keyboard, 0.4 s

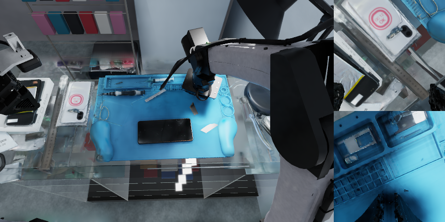R 117 545 374, 11 95 29, 93 1 -37, 13. L -334 406 264, 19 96 19, 73 -1 -68, 86. Camera 561, 1 87 48, 100 -2 0

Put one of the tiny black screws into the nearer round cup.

R> x12
